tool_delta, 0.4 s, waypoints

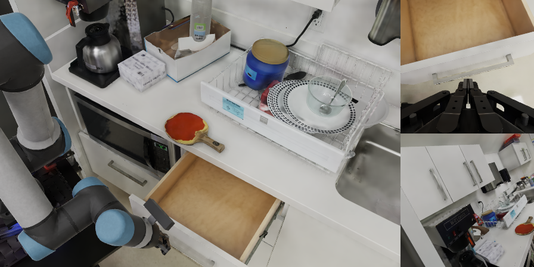R -108 995 473, 30 89 34, 67 6 -74, 1. Camera 1016, 0 75 66, 100 0 0

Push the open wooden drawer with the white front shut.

R494554582506512481499
